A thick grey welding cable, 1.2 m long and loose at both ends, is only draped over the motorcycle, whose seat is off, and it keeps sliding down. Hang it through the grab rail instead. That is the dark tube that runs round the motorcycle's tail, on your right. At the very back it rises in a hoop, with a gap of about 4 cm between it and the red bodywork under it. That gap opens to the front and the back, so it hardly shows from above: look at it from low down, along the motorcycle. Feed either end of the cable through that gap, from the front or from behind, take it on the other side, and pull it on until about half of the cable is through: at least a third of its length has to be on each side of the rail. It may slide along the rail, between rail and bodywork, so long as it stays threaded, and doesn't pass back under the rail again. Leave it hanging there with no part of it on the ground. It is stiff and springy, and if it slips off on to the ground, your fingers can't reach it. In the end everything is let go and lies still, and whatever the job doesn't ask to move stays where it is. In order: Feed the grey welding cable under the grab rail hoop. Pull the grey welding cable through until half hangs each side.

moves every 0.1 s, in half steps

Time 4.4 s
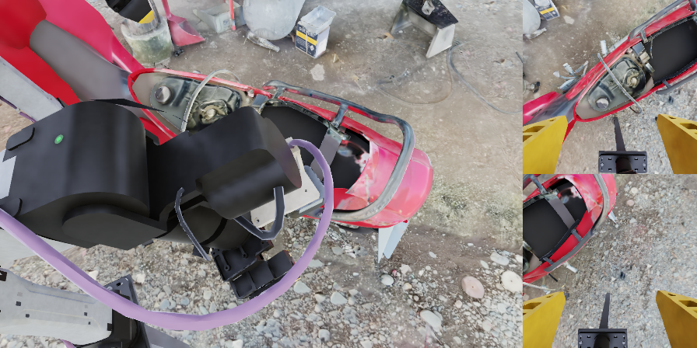C558 R504599287543587523544501410093 L440598410543587523546500411093

R490522510501502507477 L504510502497498503460
R480544519504504513477 L506518503494494503460
R462580533508510523488 L511534506489488505476
R452594543511514526500 L515546510486484508500
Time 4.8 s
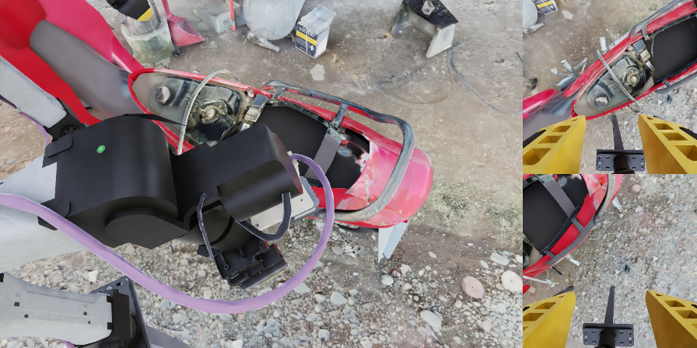C558 R499610290533592523543506410070 L441601410541589520548498413051

R447600548512518527500 L521550513484482510500
R449600551515522527500 L527550513484480507500
R451602553516524529500 L525548515484480507500
R452602557519524529500 L525548515486478505500
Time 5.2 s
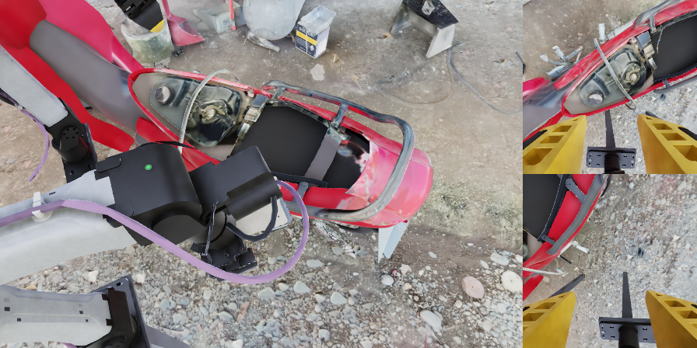C558 R491628296519596522536514408070 L443608411535592515555493416051

R452602560520524530500 L525548515487478507500
R452602563520524530500 L524550513486480508500
R452602565522524532500 L524550513486480508500
R452606568522524534500 L524552513486478508500
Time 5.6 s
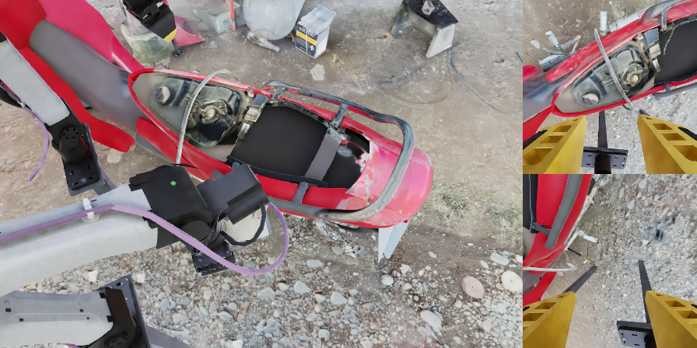C558 R480649304502596526523525406070 L447617412529595510563489423051

R452612571520524536500 L522552512483478508500
R452612571520522536500 L524552510483478508500
R450610572522522537500 L524554510483480508500
R453610572522524537500 L522554509483480508500
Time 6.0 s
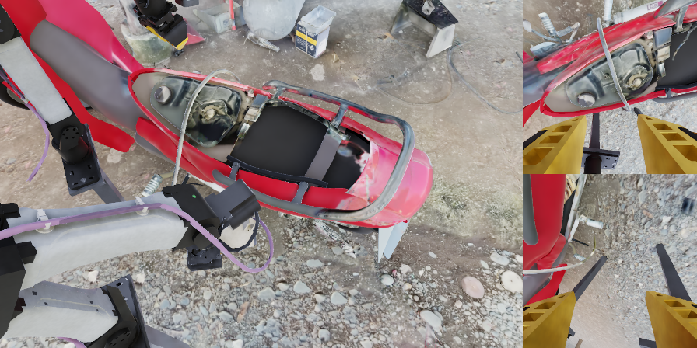C558 R471670312485594531509532406070 L450625414522597505571487431051

R453610575522524537500 L521554508481480509500
R453608578523522536500 L522554506480480508500
R453606581523522536500 L523554503480480508500
R453604581525522537500 L524554502480480508500
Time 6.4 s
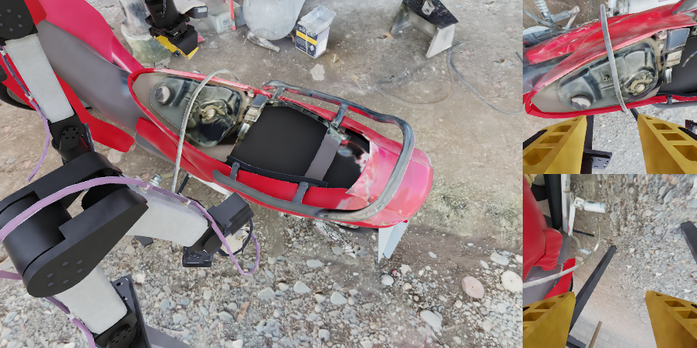C558 R463688319472589536495536407070 L452632416517599499577486437051

R453604581525522537500 L524552502480478508500
R453602581526522539500 L523552503479478507500
R454600585527522537500 L524550505479478507500
R457598591527522537500 L525546503480480505500
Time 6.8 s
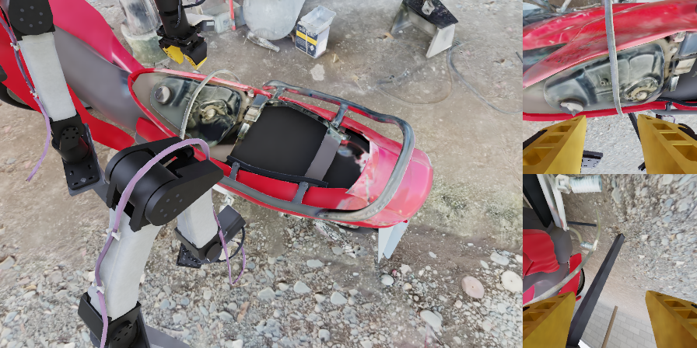C558 R453709326459581543479537410070 L455641416512599492583486446051

R465594605529522536500 L525536503483482505500
R470590611529522536500 L524526505486484502500
R469586610526522539500 L518510505490488498500
R466586601523520542500 L513500502493492498500
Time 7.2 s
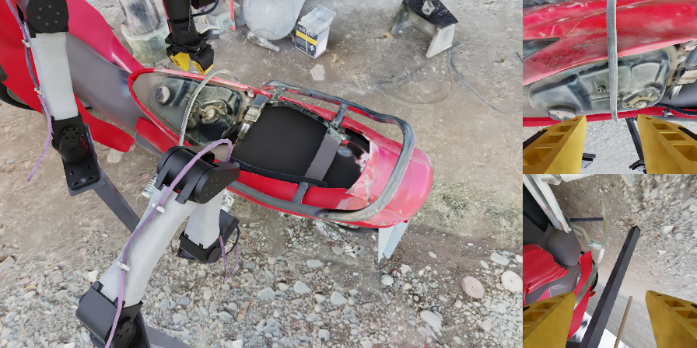C558 R446731341451568554463540416070 L458648417510599486587485452051

R467568584519516540500 L507496502494494497500
R467554564516514537500 L507494502496494498500
R476520539511510529500 L504496502496496498500
R483502519507504521500 L504496502496496498500
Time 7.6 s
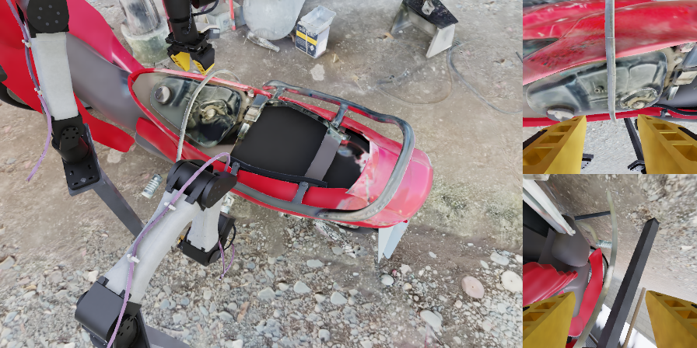C558 R444741350448558562453541422070 L458647417510598486587484453051

R487488510504502516500
R487492501503500511500
R486494497500498511500
R485496495500496508500 L496500496
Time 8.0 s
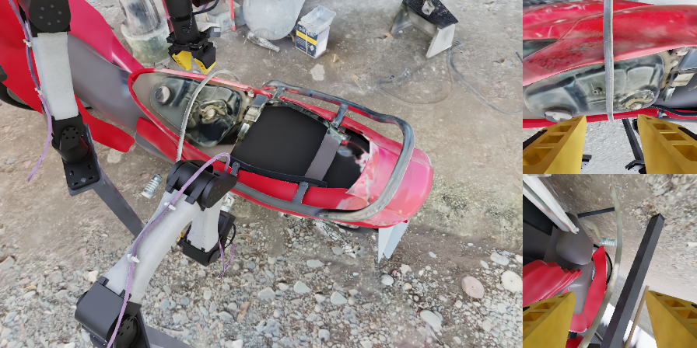C558 R444740352447555564450541424070 L459647418512598485587483455051

R486500494498496507500 L496500496
R489502494497498506500 L494500497
R492504494 L494500497
R494504494 L494500497
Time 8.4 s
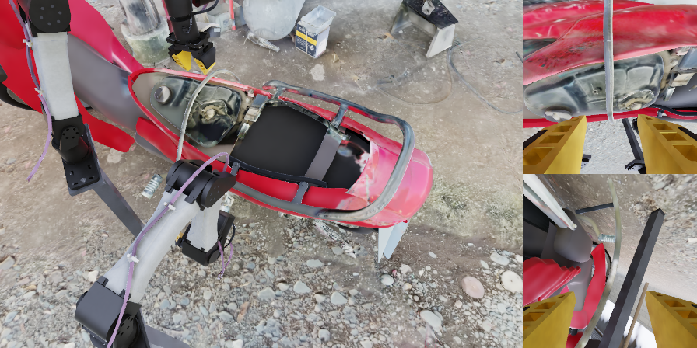C558 R442739352445554564450540423070 L459647418512598485588483455051

R497504494 L497500497
R499504496
R500504497
R500504497
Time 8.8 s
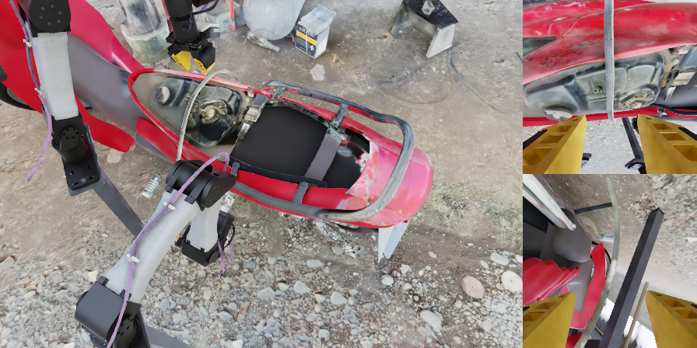C558 R442739351445554564450539423070 L459647417511598485588483455051

R500502497
hold
hold
hold
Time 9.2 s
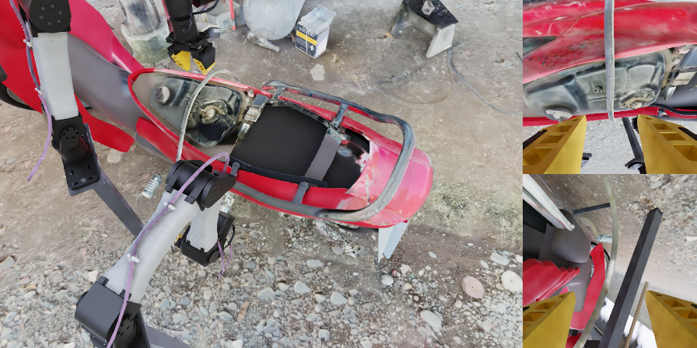C558 R442740351444554563450538423070 L459647417511598484588483455051

hold
R493506510 L503516497
R485514519 L506532497
R472524535 L510556493
R469530546 L513578490
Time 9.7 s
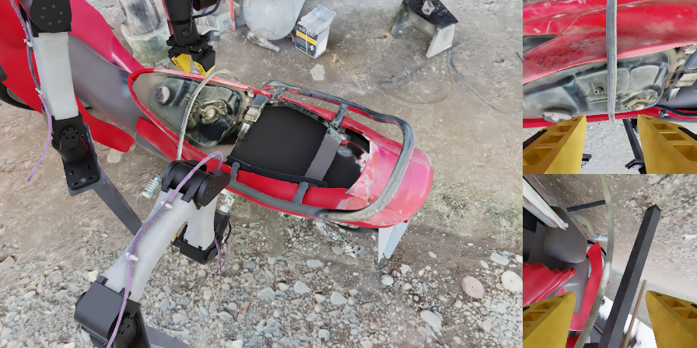C558 R439742352442554561451537421070 L458649417510598484588483455051

R470532553504504496500 L516578493
R477530557506508494500 L520568495
R486524552506510494500 L521542499506500494500
R493518545503510494500 L518526502506500494500
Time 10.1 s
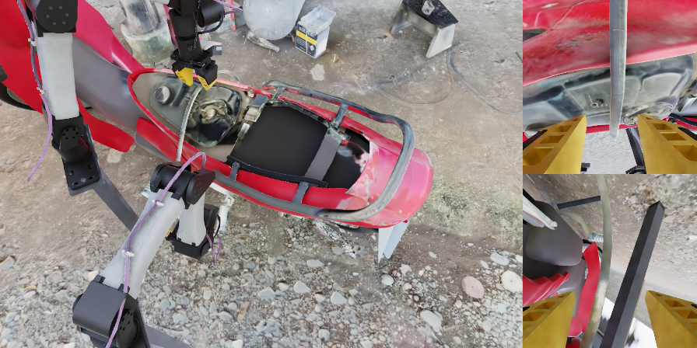C558 R431748359440554560452536420070 L459659416509598483588484456051

R505508534504510493460 L516516502506500494460
R511502526504510493460 L510514502504500496460
R515500519504510493460 L507514499503502497470
R514500514506508494469 L506514497503502497489
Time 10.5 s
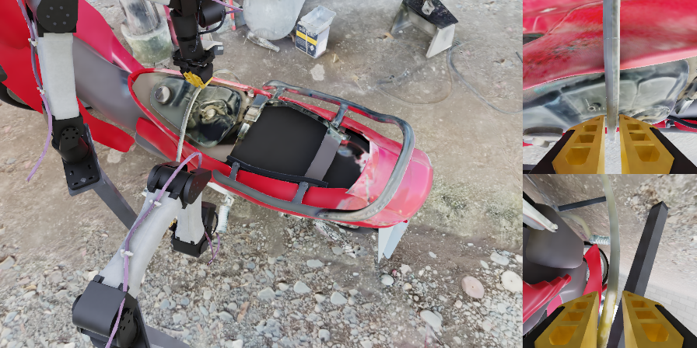C558 R430749361442554561451536421015 L460659416510598483588483456010

R512498513506506494480 L504512499503502497491
R510500510504504493490 L501510499501500499491
R508500509504504493490 L500508500501500499491
R507498507504502496490 L500504500
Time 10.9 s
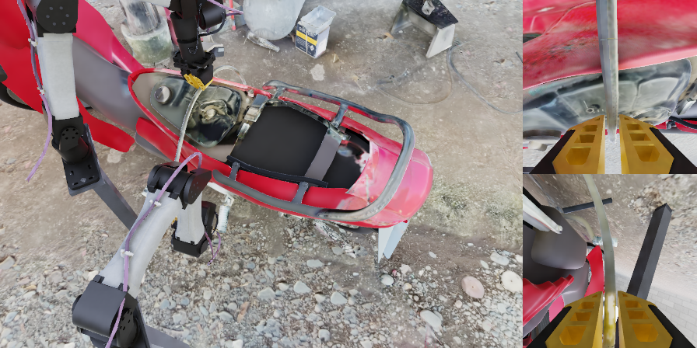C558 R432749362444555562450537422011 L460660415510598484588483456010

R504498504 L500504500
L500504500
L500504500
L500504500
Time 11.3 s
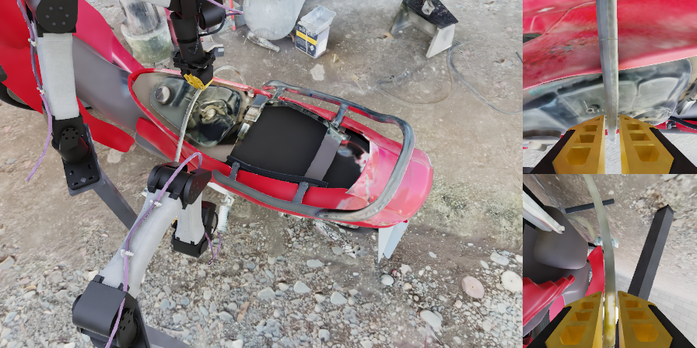C558 R432749362445554563450539422011 L460660415510598484588483456010

L500504500
L500504500
L500504500
L500504500
L500504500
L500504500
L500504500
L500504500
L500504500
R499486493496506496490 L500500500
R499474484490512490490 L500496500
R502450476484520480490 L500490500
R503428477479524473490 L500484500
